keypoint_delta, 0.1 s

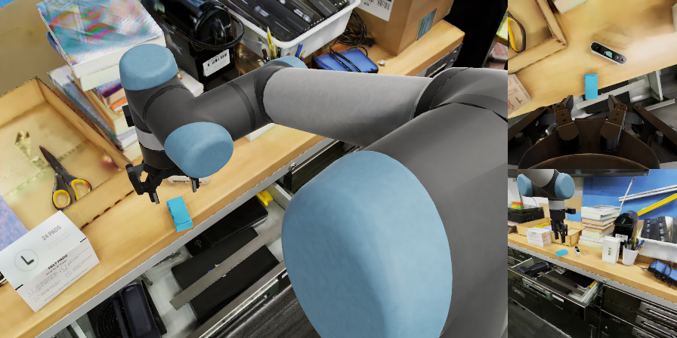R -142 736 513, 0 100 0, 93 0 37, 60. Camera 1176, 0 80 61, 100 0 0

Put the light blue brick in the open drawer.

R500514501496500499504500502
